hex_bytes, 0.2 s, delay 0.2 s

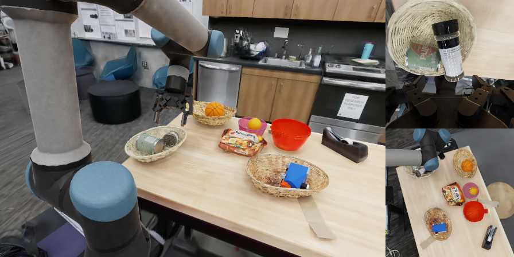R -73 345 669, -14 76 -63, 98 0 -21, 85. Camera 467, 1 48 88, 100 -2 0

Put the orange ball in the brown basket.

87A82C7BA81684E7F7004
